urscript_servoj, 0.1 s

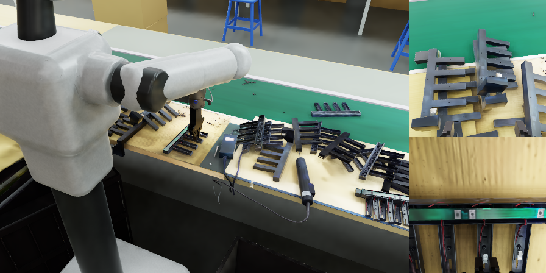R joints 80 18 -118 -63 36 39 47, 475 -121 22, 0 0 -100, 100 -7 0, 7. L joints 8 25 6 -127 -38 58 21, 465 237 194, 81 -11 -58, -14 -99 -1, 70. Camera -500 -600 836, 73 33 -60, 41 -91 0
servoj([1.3980, 0.3191, -2.0594, -1.0913, 0.6316, 0.6744, 0.8138]) # right
rq_move(230) # right
servoj([0.1340, 0.4448, 0.1027, -2.2084, -0.6578, 1.0079, 0.3595]) # left
rq_move(0) # left

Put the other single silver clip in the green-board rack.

servoj([1.3978, 0.3125, -2.0614, -1.0792, 0.6303, 0.6724, 0.8267]) # right
rq_move(201) # right
